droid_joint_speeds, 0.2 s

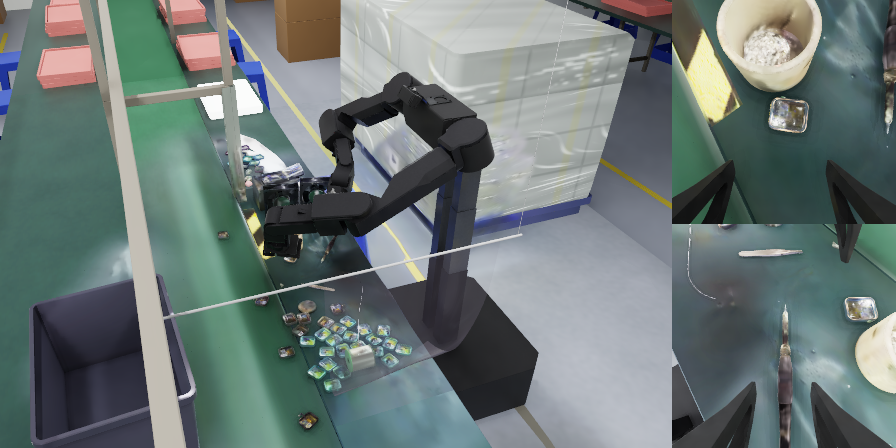R joints -38 46 86 -120 -47 -24 35, 318 -73 79, 42 55 -72, 80 -60 0, 41. L joints 66 -3 -74 35 -7 -77 14, 503 -7 63, -23 -47 -85, -89 46 -1, 71. Camera 869 1485 1225, -28 -78 -56, -94 34 0

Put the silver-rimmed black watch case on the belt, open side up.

[0.00, 0.00, 0.00, 0.00, 0.00, 0.00, 0.00, 0.58, 0.03, 0.29, -0.66, -0.11, -0.50, 0.25, 0.92, 0.29]
